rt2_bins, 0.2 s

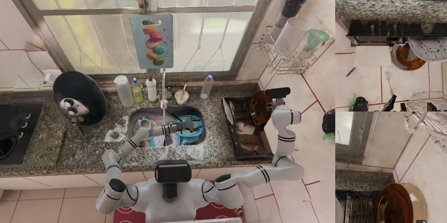R 417 -581 346, 64 -40 -66, -16 -91 38, 2. L 374 -187 228, 16 -99 0, 99 16 1, 40. Camera -108 20 1150, 53 -3 -85, -5 -100 0

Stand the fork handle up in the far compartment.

0 125 119 126 127 128 126 255 127 130 128 126 129 126 95
